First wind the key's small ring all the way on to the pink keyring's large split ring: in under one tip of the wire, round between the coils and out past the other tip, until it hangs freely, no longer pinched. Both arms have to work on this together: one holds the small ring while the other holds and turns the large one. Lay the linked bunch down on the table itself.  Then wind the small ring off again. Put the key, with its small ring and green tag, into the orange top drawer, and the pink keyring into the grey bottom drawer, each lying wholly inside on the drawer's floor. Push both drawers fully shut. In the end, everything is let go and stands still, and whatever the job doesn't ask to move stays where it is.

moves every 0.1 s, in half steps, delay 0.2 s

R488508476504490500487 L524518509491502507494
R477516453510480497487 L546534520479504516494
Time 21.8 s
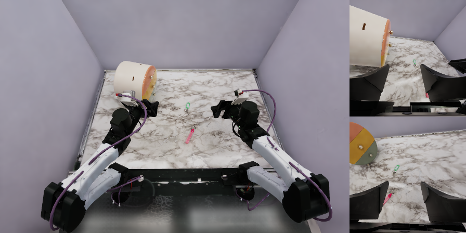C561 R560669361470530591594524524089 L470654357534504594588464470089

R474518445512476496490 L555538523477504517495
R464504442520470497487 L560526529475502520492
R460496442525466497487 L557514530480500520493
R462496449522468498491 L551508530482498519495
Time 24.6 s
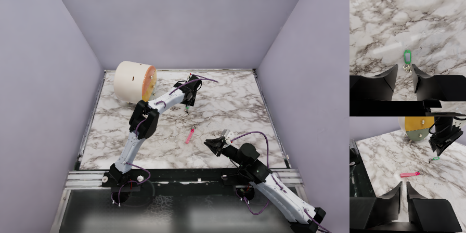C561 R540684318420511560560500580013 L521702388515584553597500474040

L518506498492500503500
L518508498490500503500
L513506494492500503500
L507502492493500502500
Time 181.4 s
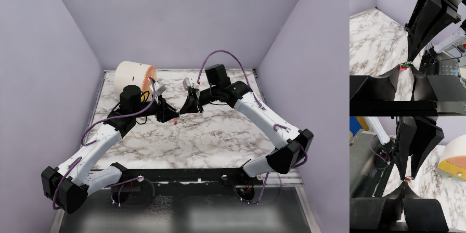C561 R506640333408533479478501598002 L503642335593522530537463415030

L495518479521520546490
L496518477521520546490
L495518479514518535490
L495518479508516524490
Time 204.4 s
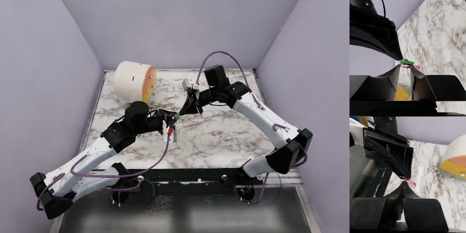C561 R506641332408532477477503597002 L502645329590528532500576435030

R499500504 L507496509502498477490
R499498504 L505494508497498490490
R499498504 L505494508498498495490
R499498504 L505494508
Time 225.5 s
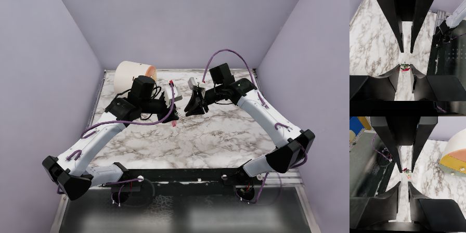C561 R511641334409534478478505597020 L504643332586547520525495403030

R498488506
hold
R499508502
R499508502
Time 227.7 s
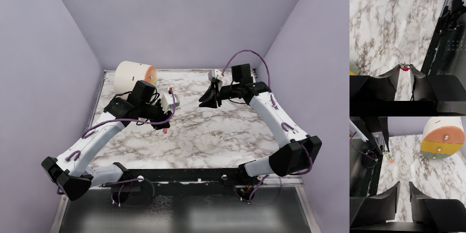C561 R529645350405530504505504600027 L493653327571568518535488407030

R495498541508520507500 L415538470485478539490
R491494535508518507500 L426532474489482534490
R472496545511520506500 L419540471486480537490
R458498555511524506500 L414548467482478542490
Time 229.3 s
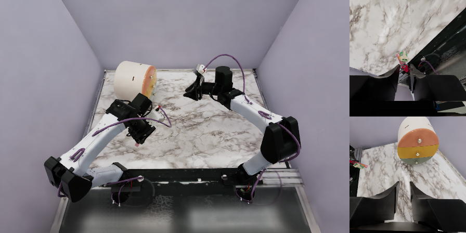C561 R512655373407523530532504595029 L461674315517598507564495423030

R434466584520532516500 L461562490480484535490
R426472587517532517500 L488566508485486528490
R427478586517532517500 L514560531493490519490
R431474587517534517500 L527556540497492514490
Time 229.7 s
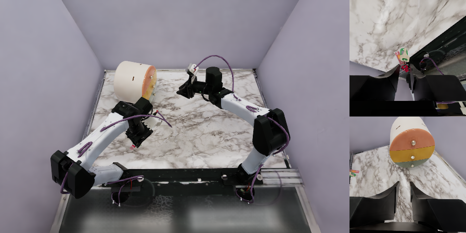C561 R504659381410521537539503592029 L456681314504600500569497427030

R432468588517536517505 L534544545498494510490
R433464586518536520505 L539532549501494509490
R431464585518534520500 L544518558503494508490
R433468586516534521500 L549512562504494506490
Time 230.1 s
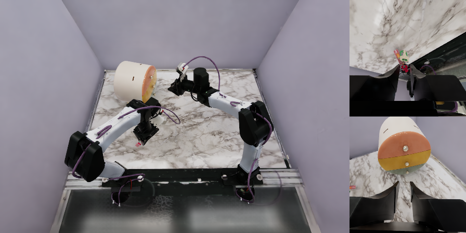C561 R492663391413518546548502588032 L461690320500600496570497429030

R456464565514528518500 L535518543503494508490
R478460541513524516500 L518524526501494509490
R496452522512518513500 L500528504499494508490
R498442516514514514500 L491528496498494510490
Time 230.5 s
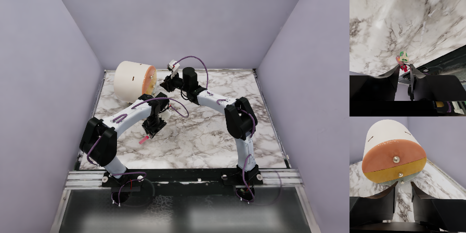C561 R483666400418515555556502583034 L470694330501600498570498429030

R497444514512512513500 L479530483498494510490
R496446511512510513500 L466534470496494511490
R496448509510510512500 L455538455495496513490
R496456505509506510500 L449532453496496511490
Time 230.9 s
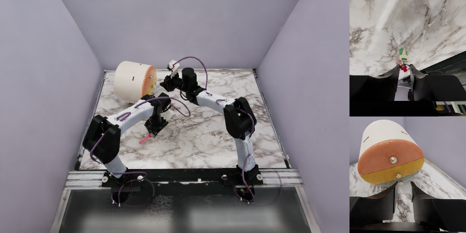C561 R483666402420514558559501581034 L472697332502600500570498429030

R497468503506504507500 L451524456499496508490
R500478500505502504500 L455528461502496507490
R503486499 L458530465501496509490
R503492497 L460528470501496509490
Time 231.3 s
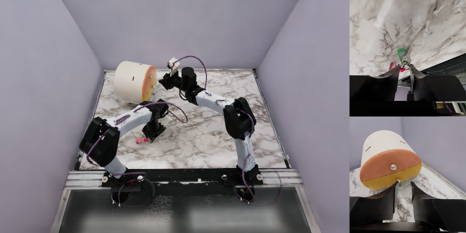C561 R482662403421508561561501579034 L468703326501600497570498429030

R501494496 L465518478502496507490
R501496496 L467516481502496507490
R501496496 L467514481502498507490
R501496496 L465514478501498509490
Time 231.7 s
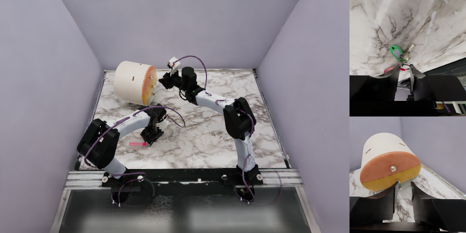C561 R482661403422507562562501579034 L465707323501600497571498429030

R501496496 L466514476499498508490
R501498496 L467512479499498508490
L470508482499498508490
R501506498 L471508480499500508490
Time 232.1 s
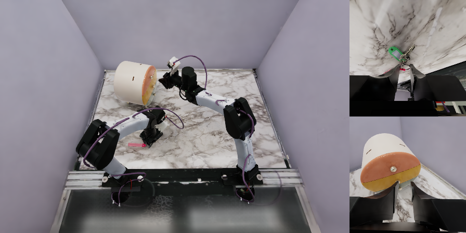C561 R482660403422506562562501579034 L464710322501600498571498430030

R501510498 L471510480498500510490
R501510498 L472510479498500510490
R501510498 L473504481498498510490
R501510498 L472502483498498510490
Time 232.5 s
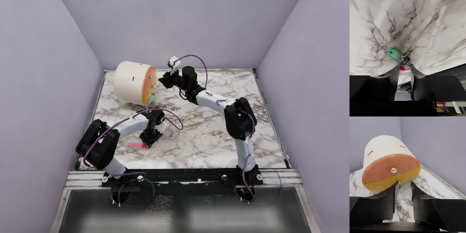C561 R482659403422506562562501579034 L464712322502600498571498430030

R500510500 L472500483498498510490
R500510500 L472500483498498510490
R502510501 L472500483498498510490
R500510500 L476500484498498510490
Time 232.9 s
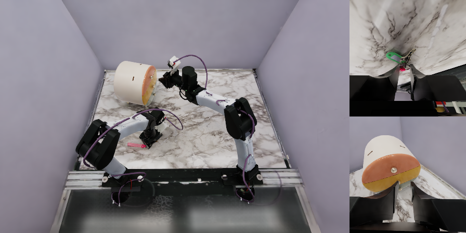C561 R482659403422506562562501579034 L463712322502600498571498430030

R500510500 L481498488497500507490
R502510501 L488498491
R500508500 L494498493
R500508500 L496498494
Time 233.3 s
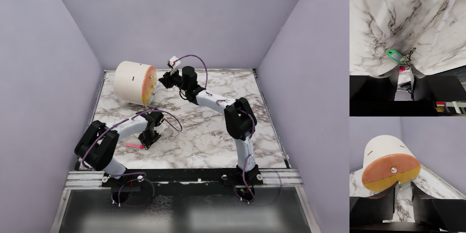C561 R482659403422506562562501579034 L461712321499600499571500430030

R500508500 L498498495
R500506500
R500506500
hold
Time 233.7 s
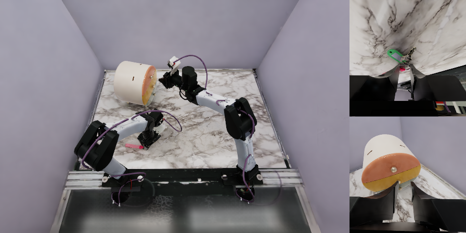C561 R483659403422506562562501579034 L461712320498600498572500430030

hold
hold
R477500498500490500500 L502500501501500498514
R453498495500482500500 L502500501501500498505
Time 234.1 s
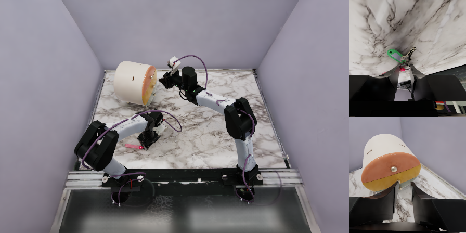C561 R483660403422507562562501579034 L460712320497600497571500430030

R432496493500474500500 L502500501501500498516
R421496494500472500500 L501500503502500501508
R434512492499476497500 L501502503502500501508
R450524496497484497500 L501502503500500500505
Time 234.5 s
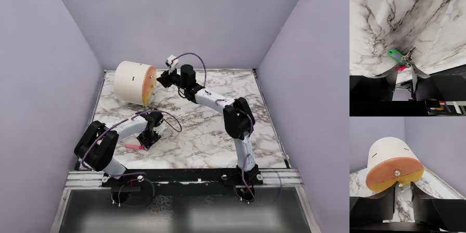C561 R478657403418505556557501582034 L460712320498600498571500430042

R462524505497490497500
R465518512499494497500 L502492501
R466514515 L502484501
R472514511 L500478500
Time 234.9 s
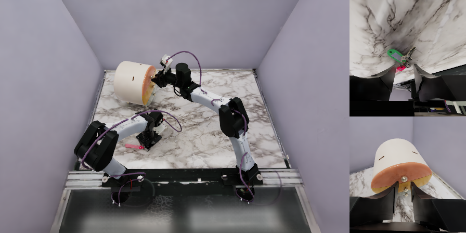C561 R472657402414506550550501587034 L460712320498600498571500430050

R478516507 L501472503503500499500
R483516504 L502472505
R485514505 L503470508
R485512505 L503470508503500497500
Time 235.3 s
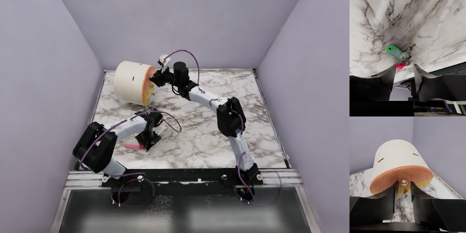C561 R469657403413506549549502587034 L460711319497600497571500430050

R488512504 L502470505
R493512502 L502474505
R496508500 L503480508
R496508499 L505486508
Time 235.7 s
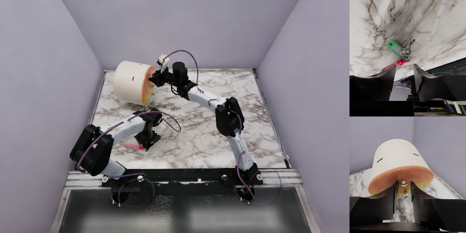C561 R468658403413506549549501587034 L459708318498600498571500430050

R496508499 L505488510
R498506499 L507490511
R498504499 L507490511
L507492511
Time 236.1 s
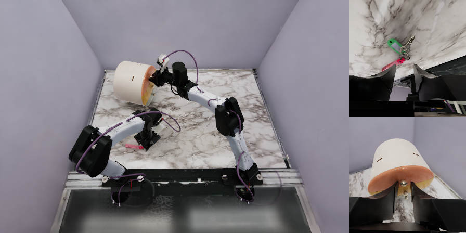C561 R468659404413506549549501587034 L459707318498600498571500430050

L502496505
hold
hold
hold
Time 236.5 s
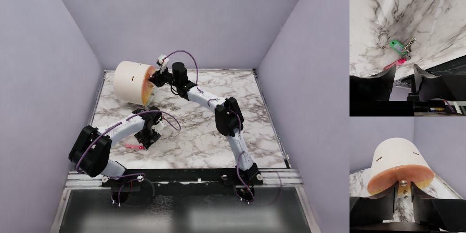C561 R468659404413507549549501587034 L460706320498600499571500430050

R494500498
R490500498
R490500498500500500493
R493500497500500500493
R497500497500500500494
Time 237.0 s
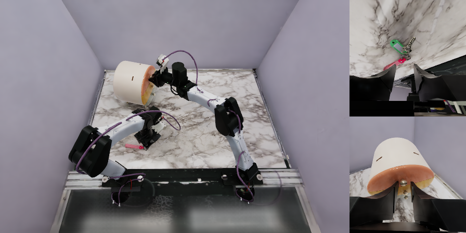C561 R467659404413507548549501587033 L460706319498600499571500430050

hold
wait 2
R500498500500502500494
R500498500500502500494
R500498500500502500495
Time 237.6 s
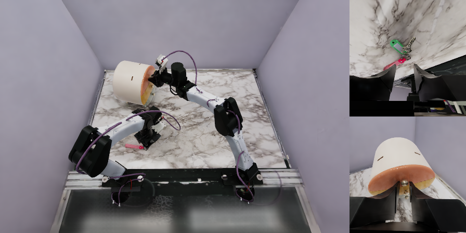C561 R467659403412507548548501588026 L460706319498600499571500430050

R503498503
R503498503
R503498503
R503498503500500500493
R504498501500500500493
R502498501500500500495
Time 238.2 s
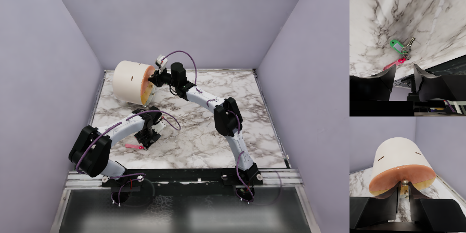C561 R466659403413507548548501588020 L460706319499600499571500430050

hold
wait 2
R502498501500500500490
hold
hold
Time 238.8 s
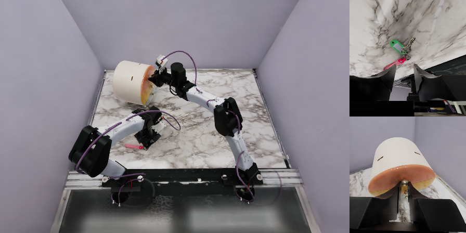C561 R466659403413507548549501587018 L460706319499600499571500430050

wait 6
R510500497
R519500496
R533500491
R546500485
R559500480
R564500477
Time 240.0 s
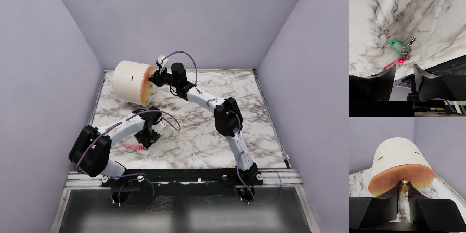C561 R468659403413506549549500587018 L460706319499600499571500430050

R569500475
R571498476
R571498476
R564498477
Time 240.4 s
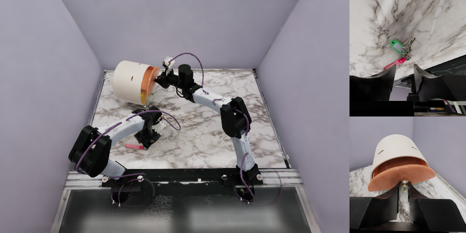C561 R476659401413506549549500587018 L460706319499600499571500430050

R552498481
R545498483
R538496484
R536496484
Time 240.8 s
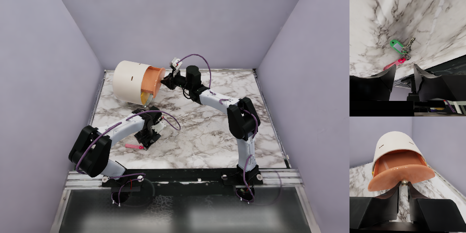C561 R484659398413507549549500587018 L460706319499600499571500430050

R534496485
R528496487
R528496487
R528496487
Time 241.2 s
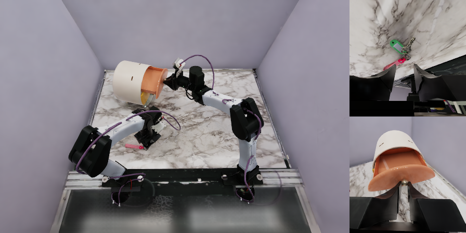C561 R488659398413507549549500587018 L460706319499600499571500430050

R531496486
R528496487
R521496489
R517496489
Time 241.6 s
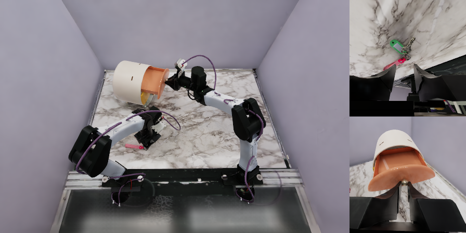C561 R490659397413507549549500587018 L460706319499600499571500430050

R515496489
R515496489
R514496490
R512496492
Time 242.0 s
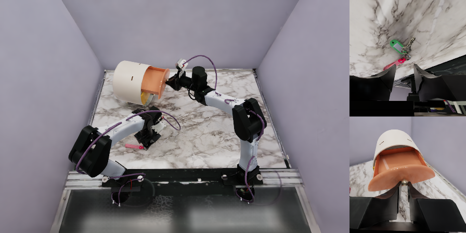C561 R491659397413507549549500587018 L460706319499600499571500430050

R505496493
R500496494
R498496495
R497496497
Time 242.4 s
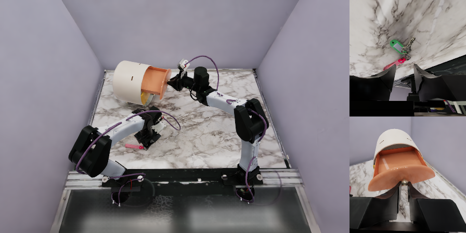C561 R493659396413507549549500587018 L460706319499600499571500430050

R497496497
R497496497
R497496497
R497496497
R499496497
R499496497
R499496497
R498496499
R500496500
hold
R498496499
R499496497 L503506499509504488492
L504514500518510481492
L503520499522512476492
L507516505524512475500
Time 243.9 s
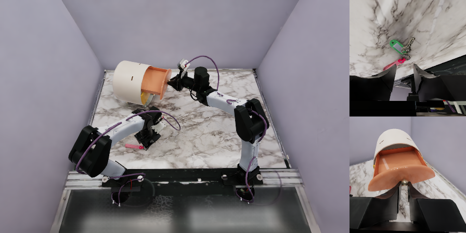C561 R493659396413507549549501587018 L459706319499600499571500429046

R498496499 L513508516520510480500
L514508518514508486500
L511510515510504491500
L509514510507502492500
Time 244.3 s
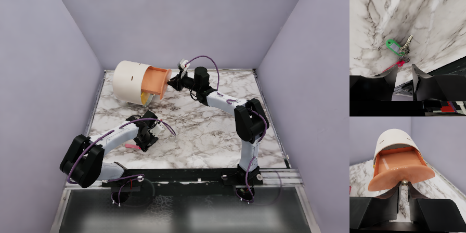C561 R493659396413507549549501587018 L459709318508599506568499426041

L505518504504502495500
L505514504
L505510504
L503508503
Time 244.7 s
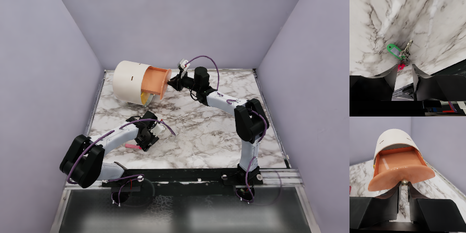C561 R493659396413507549549501587018 L460710319510599508567499426041

L502506501
L500506500
L500506500
L501506498
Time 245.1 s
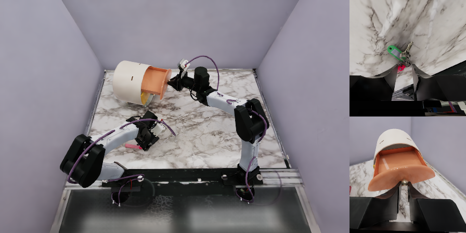C561 R493659396413507549549501587018 L460711319511599509567499426041

L501504498
hold
hold
hold
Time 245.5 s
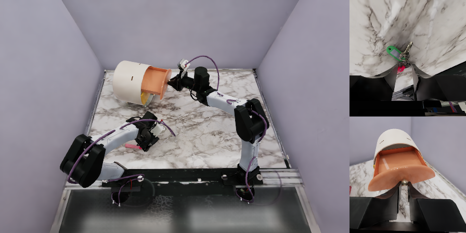C561 R493659396413507549549501587018 L460711319512599509566499425041

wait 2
L502500501
L503500503
L505500504502500501495
L503500503502500501495
L503498503
hold
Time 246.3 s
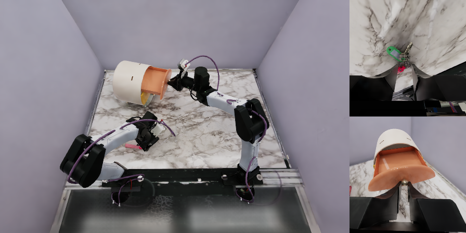C561 R493659396413507549549501587018 L460711319512599509566499425038

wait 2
L501500503500498500495
L501500503500498500495
hold
L501498503
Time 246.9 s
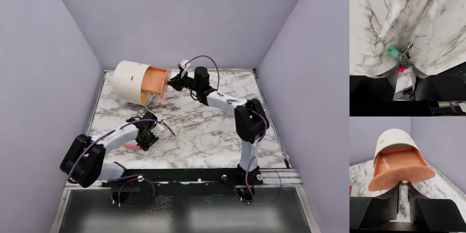C561 R493659396413507549549501587018 L460712320512599509566499425033

L500498504
L501498503
L501498503502500501495
L501498503502500501495
L500498504
L500498504
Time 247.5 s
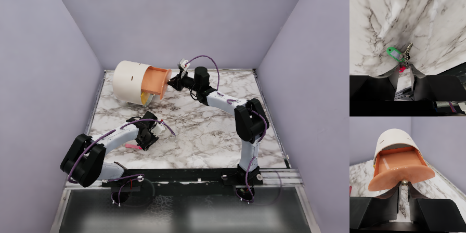C561 R493659396413507549549501587018 L460712319512599509567499426030

L501498503
L501498503500500500486
L501498503
L501498503
L501498503
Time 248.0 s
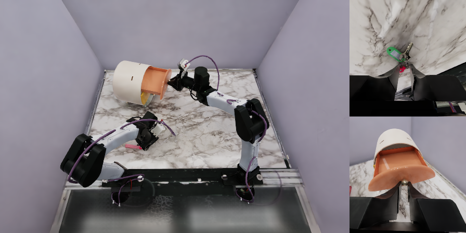C561 R493659396413507549549501587018 L460712319512599509567499426030

hold
hold
hold
hold
hold
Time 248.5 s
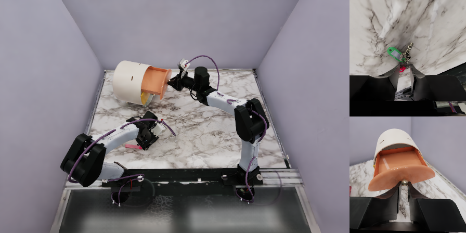C561 R493659396413507549549501587018 L461711320512599510567500426030

hold
R500498500500500500514 L501472498
R500498500500500500507 L501444498
R500498500502500501516 L499420497
R505506504501502498506 L496408494
R523514496501504496507 L491406484
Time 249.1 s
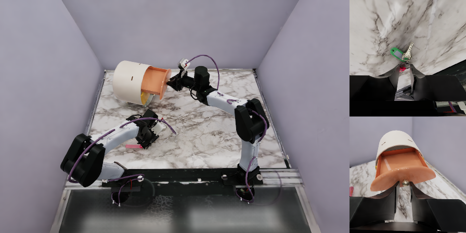C561 R492658396412506547547502588028 L461708321512599510567500426030

R539516487 L489408479
R554514469500500496500 L496410477495502496490
R569514460500496496500 L503412480497504490490
R574510451500488496496 L517420483499506480490
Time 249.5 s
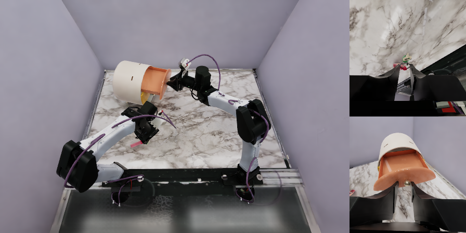C561 R494656394412505547547502588034 L463693323513598513567501426030

R573510442500480496500 L527428485501510475490
R567512438498476495500 L533438487502512471490
R562516432496472494495 L536442490503512469490
R562520427497470492495 L540440496505514465490
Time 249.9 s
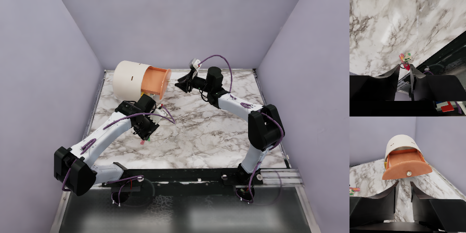C561 R505651387409503542542501591031 L466682324521597514566497425030

R563526423493468491500 L543436499507514464490
R545540442491474490500 L533452498505512470490
R545542442488474491500 L536450496507512471490
R547548439485472490500 L539448500508512469490
